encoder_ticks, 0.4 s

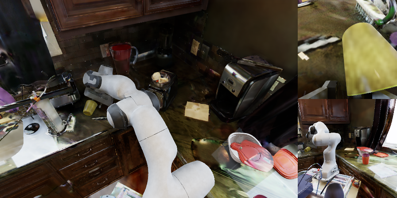R joints 56 60 2 -59 28 108 -98, 340 670 34, -47 15 -87, -9 97 22, 28. Camera -190 21 846, 64 30 -70, 43 -90 1
2680,2735,2068,1375,2369,3282,928,28

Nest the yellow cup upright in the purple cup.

2680,2735,2068,1371,2370,3287,920,14
